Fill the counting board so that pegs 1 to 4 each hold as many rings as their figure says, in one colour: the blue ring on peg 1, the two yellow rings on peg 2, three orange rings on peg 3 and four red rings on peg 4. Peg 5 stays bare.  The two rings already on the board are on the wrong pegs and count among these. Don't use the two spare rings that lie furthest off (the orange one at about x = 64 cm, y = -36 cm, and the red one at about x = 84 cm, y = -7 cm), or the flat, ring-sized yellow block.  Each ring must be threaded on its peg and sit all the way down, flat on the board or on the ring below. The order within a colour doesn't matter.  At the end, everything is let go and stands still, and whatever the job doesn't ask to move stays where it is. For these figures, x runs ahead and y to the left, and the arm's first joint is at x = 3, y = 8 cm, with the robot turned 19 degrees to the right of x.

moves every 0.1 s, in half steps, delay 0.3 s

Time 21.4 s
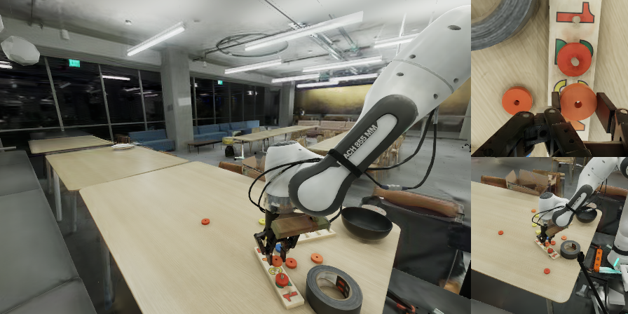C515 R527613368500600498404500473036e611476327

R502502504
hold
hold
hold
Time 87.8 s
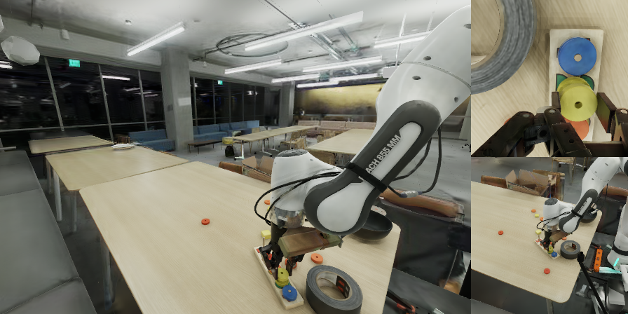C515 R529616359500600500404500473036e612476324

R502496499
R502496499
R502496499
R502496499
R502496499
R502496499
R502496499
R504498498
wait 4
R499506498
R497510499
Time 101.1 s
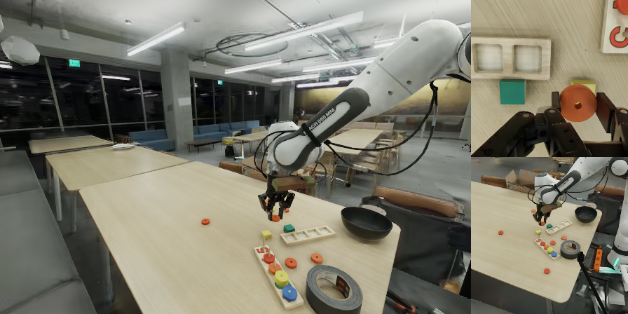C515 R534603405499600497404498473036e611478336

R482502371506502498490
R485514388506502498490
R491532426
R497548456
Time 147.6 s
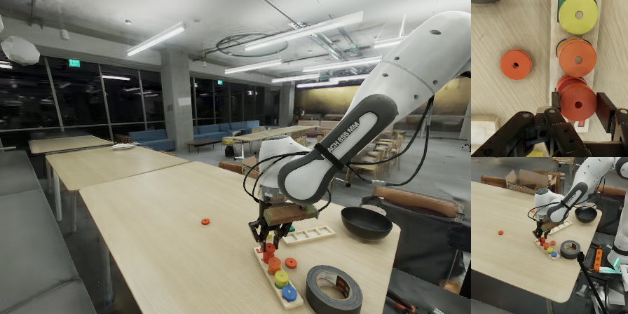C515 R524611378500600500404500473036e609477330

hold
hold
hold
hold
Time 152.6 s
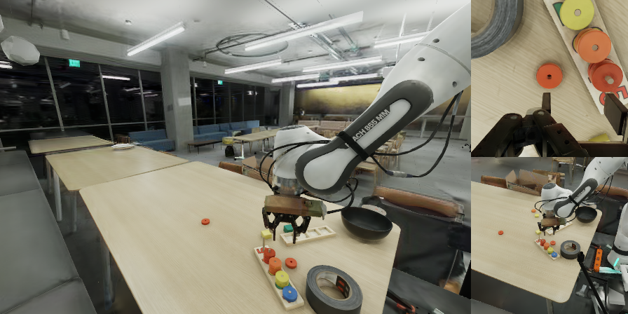C515 R536604378501600502404501529052e619474322

R502544499497550503500
R494542502497538503500
R491538504497522503500
R489534505499512503500
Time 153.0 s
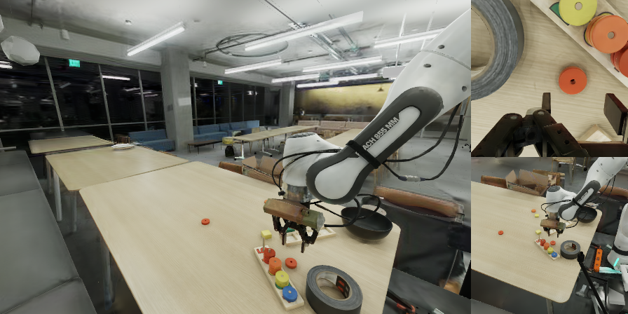C515 R542609376502600501420501560052e620474322

R489526505499506503500
R491520504
R491514506
R491512506
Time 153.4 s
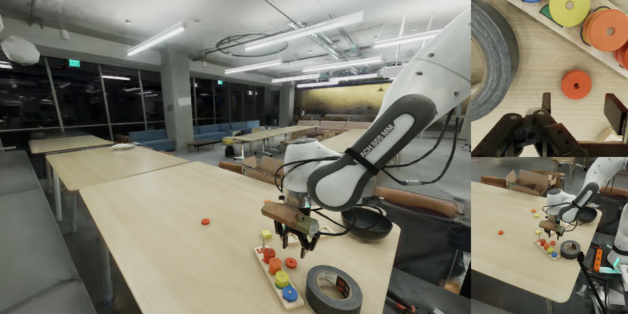C515 R542613376501600501428500569052e618474323

R491510506
R491510506
R493510505
R493508503
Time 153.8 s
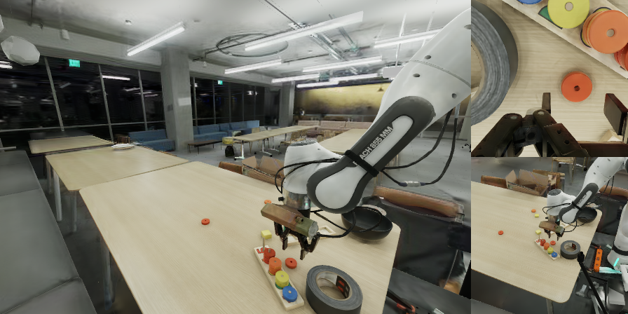C515 R542614376501600501428500570052e618474324

R494504502
R494500502
R494498502
R496498500
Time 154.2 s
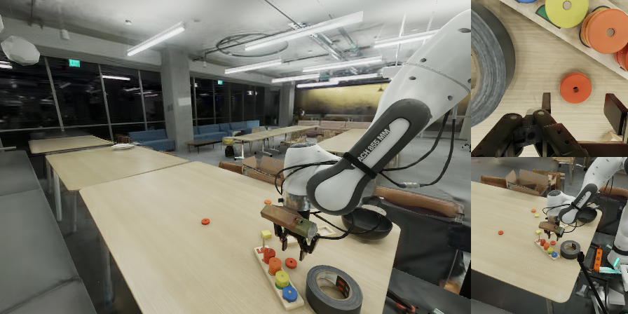C515 R542615376500600501429500570052e617475325

hold
hold
hold
hold
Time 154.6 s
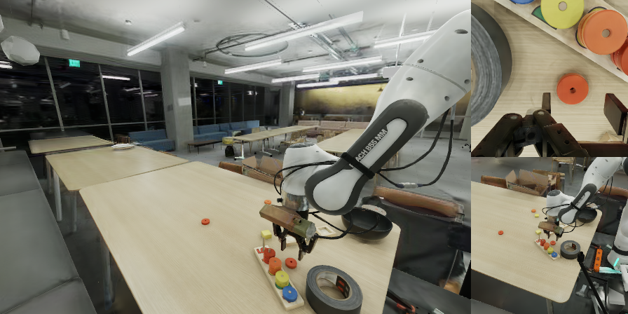C515 R541615377500600501429499570052e616475325

R501516497
R502532499
R500544500
R500550500
R501542502
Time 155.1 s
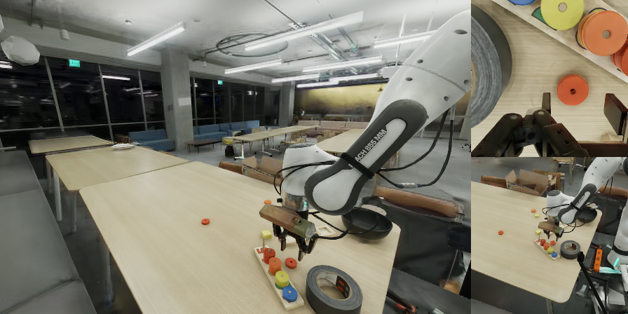C515 R541616377500600500429500570052e616475326

R502532506
R503516507
R503506507
R504502509
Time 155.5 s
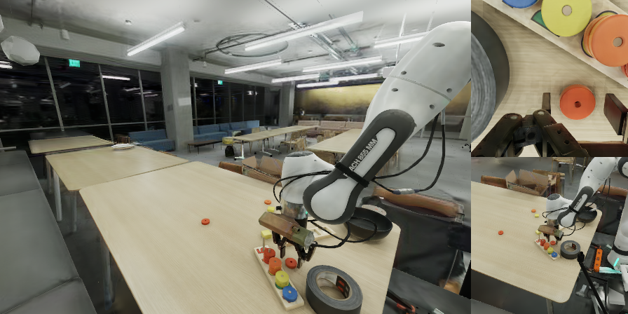C515 R541622376500600499429501570052e612476329

R504500509
R504500509
R504500509
R503500507
R504500505
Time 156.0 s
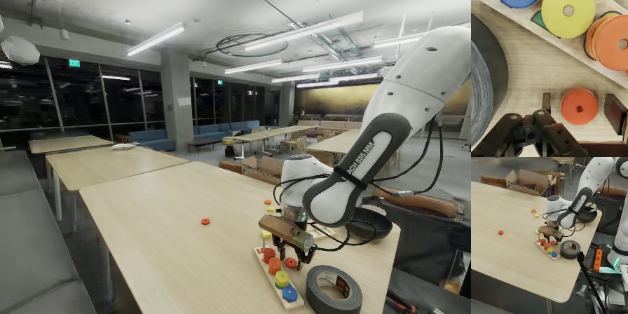C515 R541624376500600499429501570052e611477330

R503500503
hold
hold
hold
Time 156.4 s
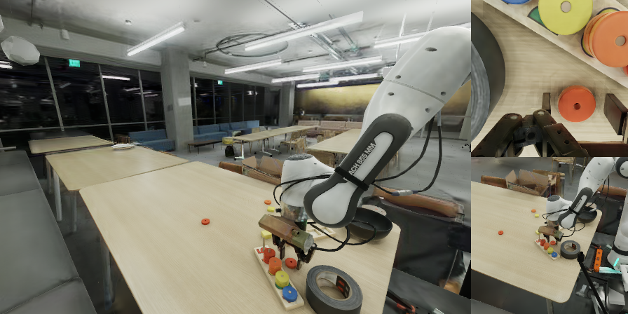C515 R541623377500600500429500570052e611477330

hold
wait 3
R501500497500500500460
R501500497500500500460
R499500498500500500460
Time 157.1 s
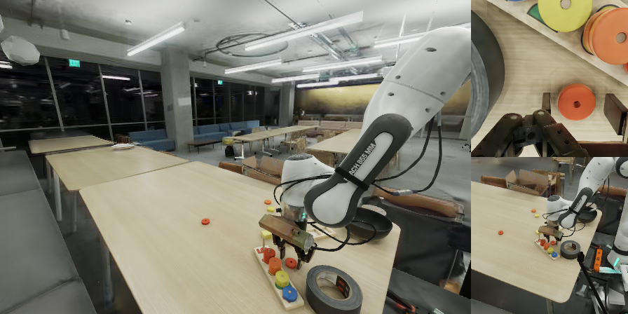C515 R541623377500600500429500570052e611477330

R499500498500500500460
R499500498500500500464
R499500498500500500464
R499500498500500500464
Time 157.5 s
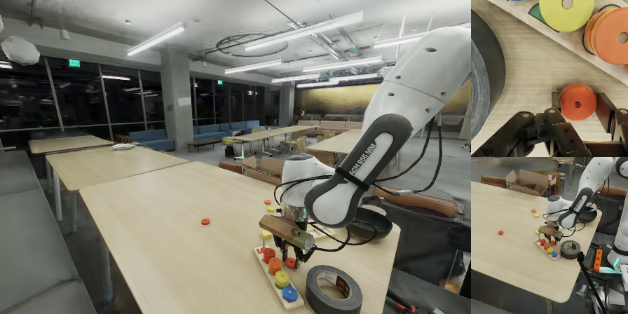C515 R541624377500600500429500570036e611477330

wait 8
R500490500
R500480500
R500460500500490500490
R502440499500480500490
R502416499497462499490
R501400497497450499490
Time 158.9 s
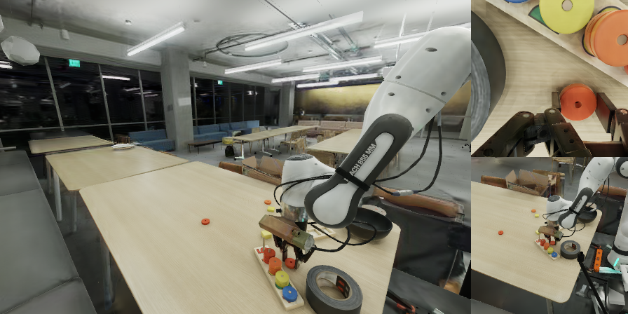C515 R541623377500600501429499570036e611477330

R484394498497438499490
R471394497496430500490
R449420497496424500490
R434446497493420499490
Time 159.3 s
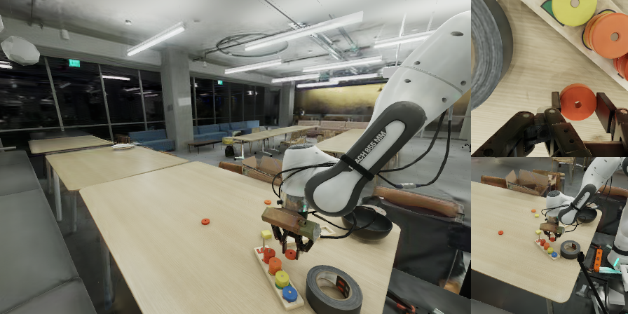C515 R541614378500600502417499556036e616475325

R430476498493420499490
R428496499492422497490
R438518501492428497490
R447530502491434495490
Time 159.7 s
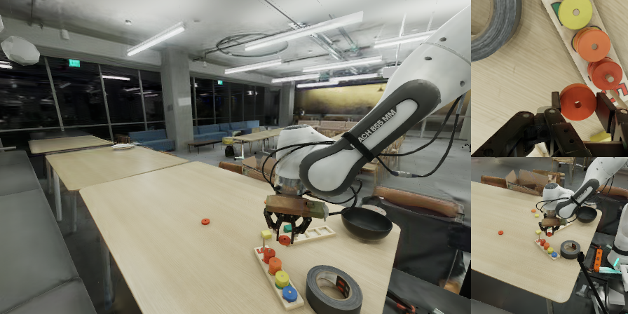C515 R534602378499600504402498522036e619474321

R463534504492448497490
R472532505495460498490
R480524504496476500490
R484518504496484500490
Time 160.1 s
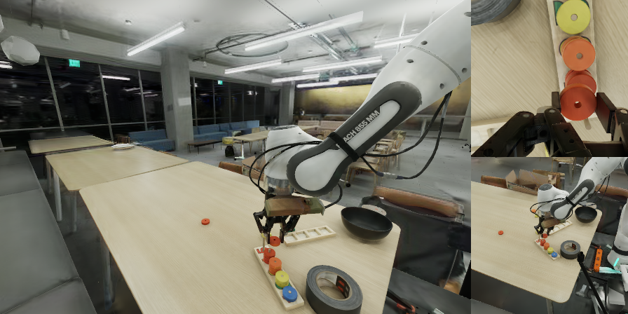C515 R527604377500600502401500487036e615475325

R484510504498490501490
R484504504498492501490
R487502505498494501490
R487500505
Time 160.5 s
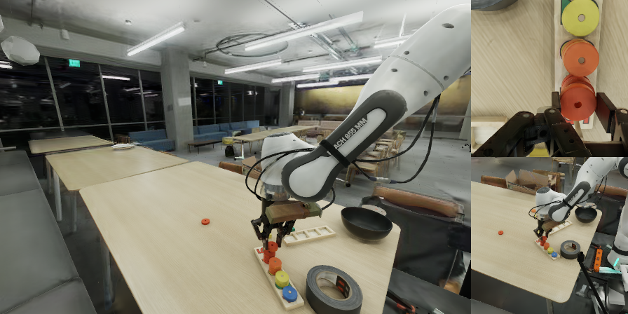C515 R526609377501600501403501476036e611476328

R487500505
R487502505
R487502505
R489504505
R491504504
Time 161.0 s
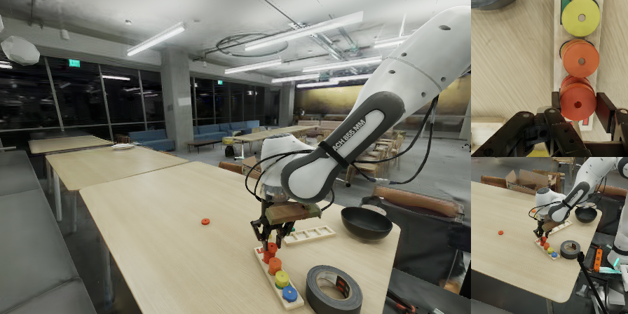C515 R525609377500600501403501476036e610477328

R493504503
R493504503
R493502503
R493502503
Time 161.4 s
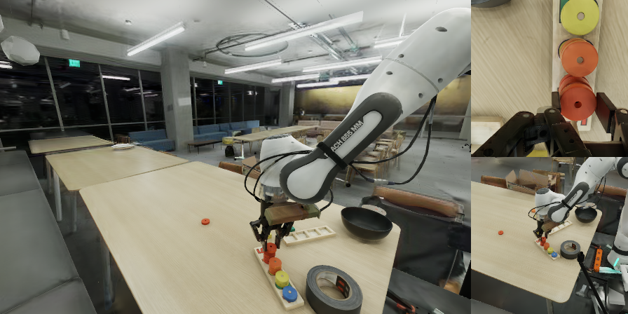C515 R525610378500600501403501475036e610477329

R493500503
R493500503
R494500502
R496500502
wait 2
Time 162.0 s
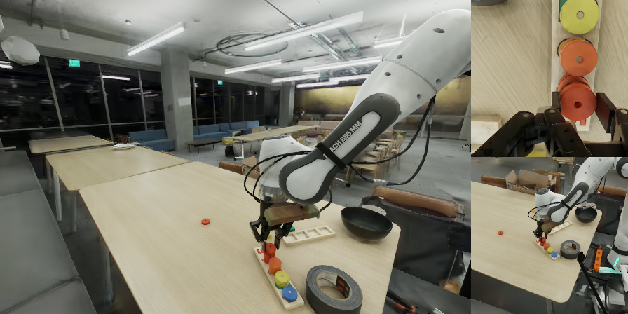C515 R524610378500600500403500474036e609477329

hold
hold
hold
R502504499
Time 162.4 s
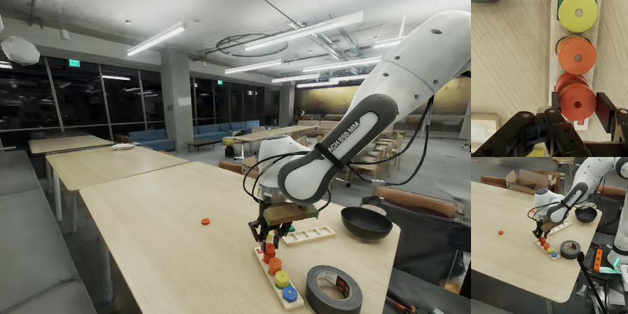C515 R524610378500600500404500473036e609477330

R502508499
R502512499
R502516499
R500512500
R500508500
R498504501
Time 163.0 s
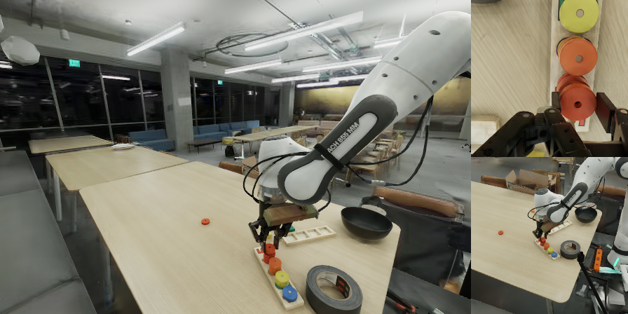C515 R524611378501600500404501473036e609478330

hold
hold
R498502501501500502516
R500502500501500502516
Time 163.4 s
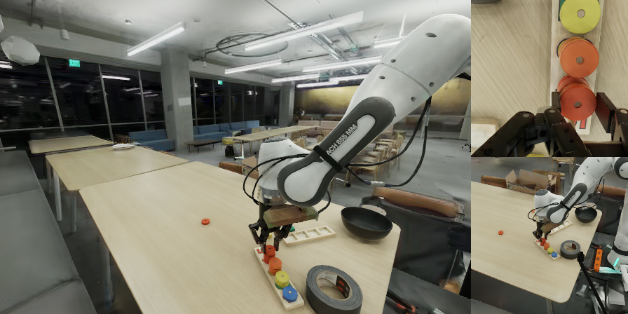C515 R524612378501600500404501473036e608478330

R500500500500500500516
R502500499500500500511
R502482499
R502466499
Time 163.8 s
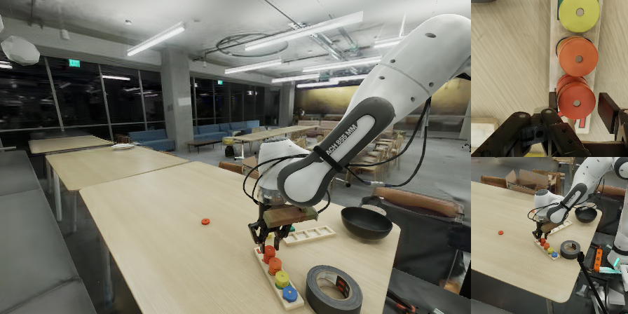C515 R524612378500600500404500473045e608478331

R502438499
R506412498
R509404494
R510404492
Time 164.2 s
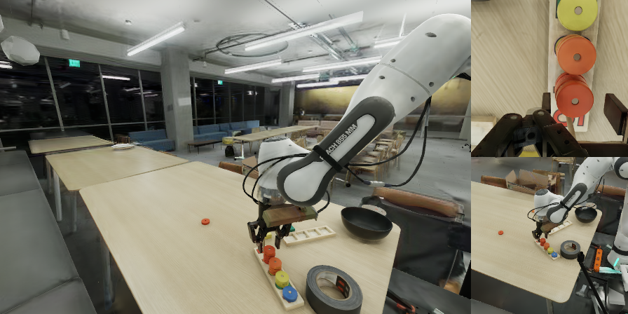C515 R523611379500600500404500473052e609478330

R511422491
R513440490
R513462490
R511478491
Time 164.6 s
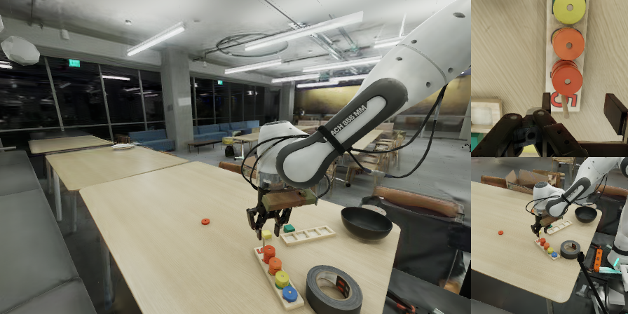C515 R522600379499600501404500473052e613476326

R510486492
R510488492
R510488492
R510488492
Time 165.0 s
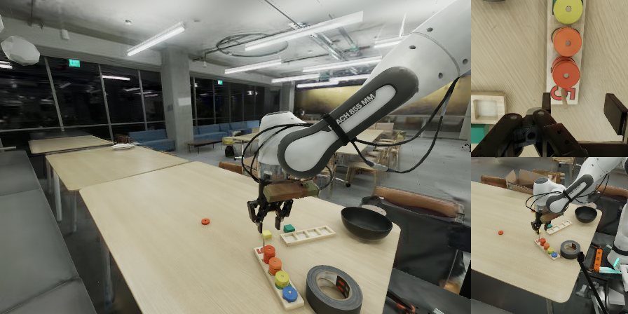C515 R523595379499600501404499473052e616475324

R506488493
R505490496
R503494497
hold
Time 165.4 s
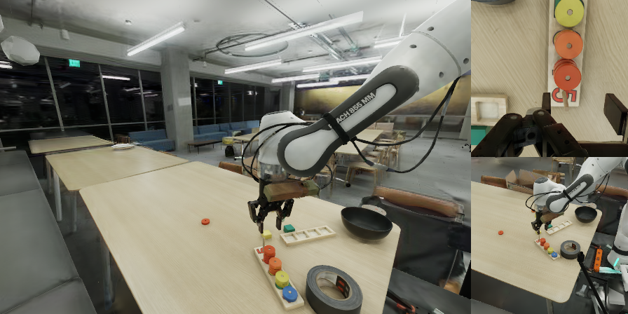C515 R523594378500600500404500473052e616475324

hold
hold
hold
hold
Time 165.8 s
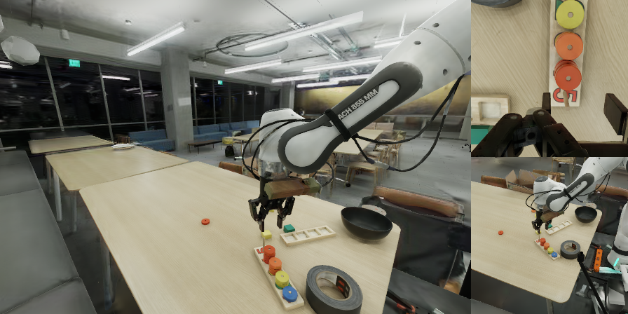C515 R524593378500600500404500473052e617474323

hold
hold
hold
hold
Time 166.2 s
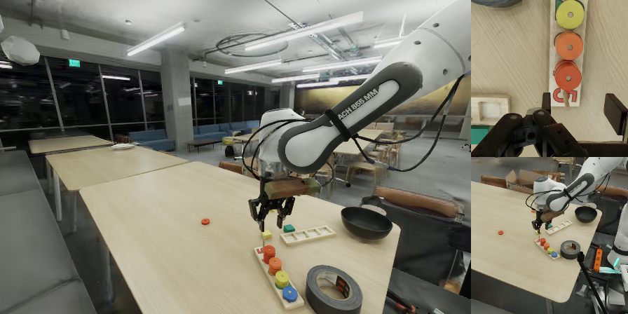C515 R524593378500600500404500473052e617474323

hold
hold
hold
hold
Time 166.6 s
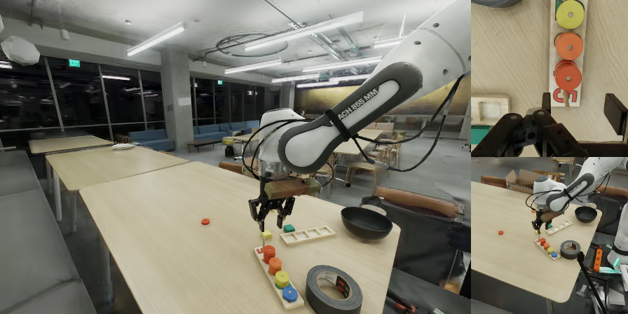C515 R524593378500600500404500473052e617474323

hold
hold
hold
hold
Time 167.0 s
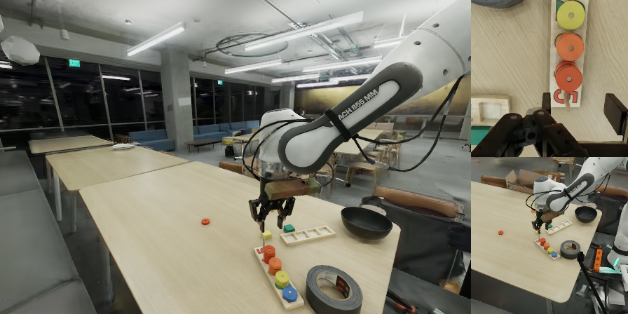C515 R524593378500600500404500473052e617474323

done
